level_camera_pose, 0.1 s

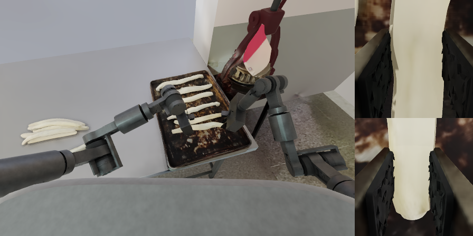R 240 688 457, -20 97 11, 27 -6 96, 18. L 49 697 446, 27 96 12, 29 3 -96, 25. Base. Camera 808, -1 81 59, 100 1 0
R560672364480597511527494596018 L512674361527596512529503404025 B500500500

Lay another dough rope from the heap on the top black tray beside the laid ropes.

R561674364480597511526494596016 L514676360527595512531503405022
